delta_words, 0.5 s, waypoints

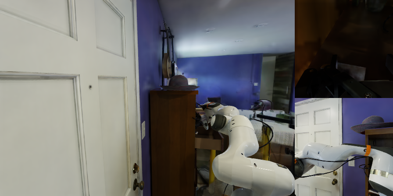R 326 468 1270, -91 42 0, -2 -4 100, 80. Camera 101, 0 13 99, 100 3 0

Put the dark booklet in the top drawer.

R right 36 up 24 near 11 tipnear 2 cw 6 tipright 5 open 1
